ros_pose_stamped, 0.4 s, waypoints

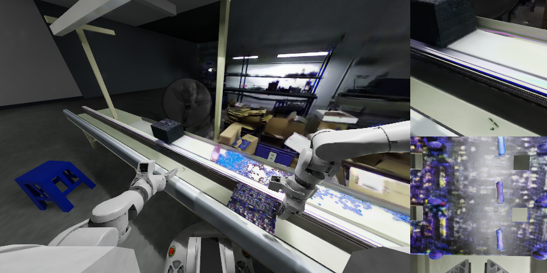R 159 -328 125, 0 0 -100, 84 -54 0, 11. L 311 239 256, 89 0 -46, 0 -100 0, 118. Base. Camera -116 26 709, 86 0 -51, 0 -100 0
right_pose: {position: {x: 0.1588, y: -0.3275, z: 0.1245}, orientation: {x: 0.877, y: 0.481, z: -0.002, w: 0.002}}
right_gripper: {position: 0.0113}
left_pose: {position: {x: 0.3112, y: 0.2388, z: 0.2559}, orientation: {x: -0.854, y: -0.001, z: -0.521, w: 0.001}}
left_gripper: {position: 0.1184}
base: {forward: 0.0000, left: 0.0000, turn_left: 0.000}

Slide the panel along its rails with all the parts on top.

right_pose: {position: {x: 0.1609, y: -0.3267, z: 0.1219}, orientation: {x: 0.875, y: 0.483, z: 0.003, w: 0.003}}
right_gripper: {position: 0.0121}
left_pose: {position: {x: 0.3113, y: 0.2393, z: 0.2558}, orientation: {x: -0.856, y: -0.001, z: -0.517, w: 0.001}}
left_gripper: {position: 0.1186}
base: {forward: -0.0003, left: 0.0000, turn_left: -0.001}
